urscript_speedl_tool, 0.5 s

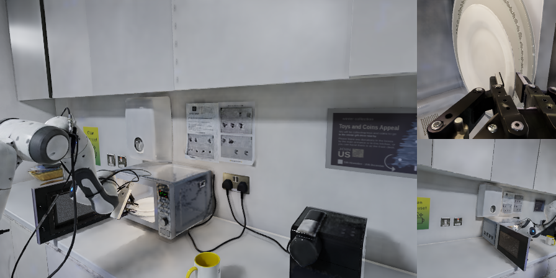R -371 500 1215, 51 52 69, -33 85 -40, 21. Camera 579, 0 13 99, 100 2 0

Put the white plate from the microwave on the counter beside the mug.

speedl(in_tool([0.000, -0.006, 0.022, 0.00, 0.00, 0.00]), a=5)
rq_move(196)
